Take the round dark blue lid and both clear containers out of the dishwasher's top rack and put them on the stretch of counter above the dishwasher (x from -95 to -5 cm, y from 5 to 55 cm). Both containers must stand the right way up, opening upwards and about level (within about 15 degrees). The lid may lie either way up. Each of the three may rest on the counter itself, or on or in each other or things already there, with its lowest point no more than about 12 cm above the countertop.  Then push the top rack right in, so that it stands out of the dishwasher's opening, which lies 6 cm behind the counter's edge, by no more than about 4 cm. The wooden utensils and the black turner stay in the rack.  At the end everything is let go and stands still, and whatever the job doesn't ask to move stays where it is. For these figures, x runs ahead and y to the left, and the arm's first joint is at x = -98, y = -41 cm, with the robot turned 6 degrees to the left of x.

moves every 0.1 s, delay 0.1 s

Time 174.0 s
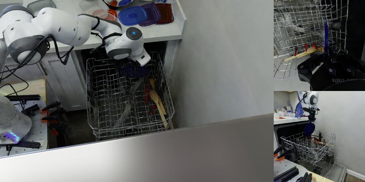C556 R495739454499596528502472596010e402620387

R430435456507529526490
R423438455508534530490
R418442459508537533490
R417443464507537534490
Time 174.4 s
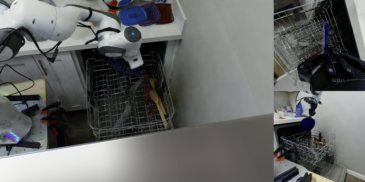C556 R481721442485591538534469589010e390608379

R417445474505537536490
R418445482503536537490
R418445493501534539490
R419444501499533540490
